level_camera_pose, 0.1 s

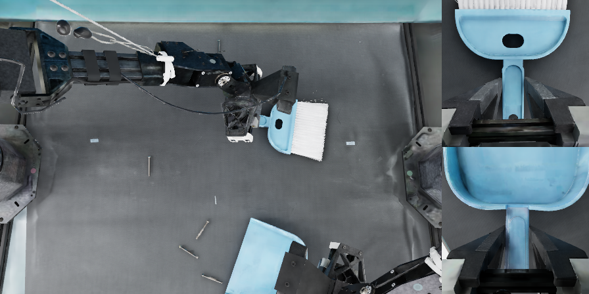R 164 757 -36, -19 98 8, 34 -1 94, 23. L 67 789 296, 39 92 -7, -16 -1 -99, 24. Camera 815, -1 96 28, 100 1 0
R541689241481598508534499594023 L517697324539592493484499401024

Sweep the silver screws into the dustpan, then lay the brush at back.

R541689241481598508534499594000 L506687318537593494483500401000
